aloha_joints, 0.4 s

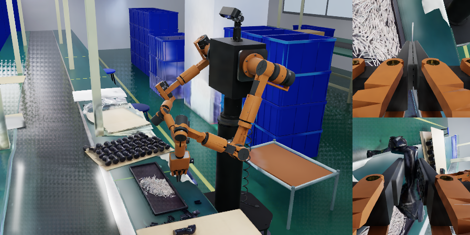R joints 147 -91 -163 -65 99 43 -129, 350 214 121, -8 87 -48, 22 48 85, 16. L joints -113 -83 95 -95 -44 119 78, 439 313 87, -15 -49 -86, -98 19 6, 0. Camera 940 1679 915, -32 -88 -34, -94 34 0
[-1.968, -1.454, 1.650, -1.659, -0.760, 2.077, 1.363, 0.00, 2.574, -1.581, -2.847, -1.141, 1.735, 0.756, -2.255, 0.23]

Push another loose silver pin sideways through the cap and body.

[-1.958, -1.568, 1.541, -1.692, -0.855, 2.179, 1.442, 0.00, 2.571, -1.578, -2.849, -1.140, 1.736, 0.756, -2.263, 0.00]
